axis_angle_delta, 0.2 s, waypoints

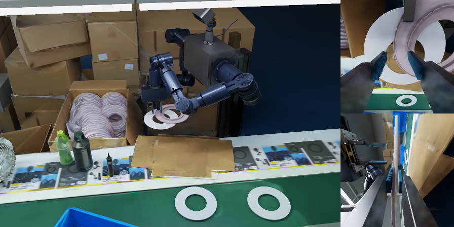R 398 17 140, 23 97 0, -1 0 -100, 9. L 434 79 178, -3 1 -100, -98 21 3, 39. Base. Camera 998 1492 1201, -34 -75 -56, -91 42 0

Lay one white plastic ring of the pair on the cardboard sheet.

right position: 0.3 -0.2 0.1; rotation: -0.11 -0.58 -0.81 0.3; gripper: 0.8
left position: 5.0 3.2 -0.4; rotation: 0.03 0.00 1.00 21.0; gripper: 6.4
base: 0.0 0.0 0.1
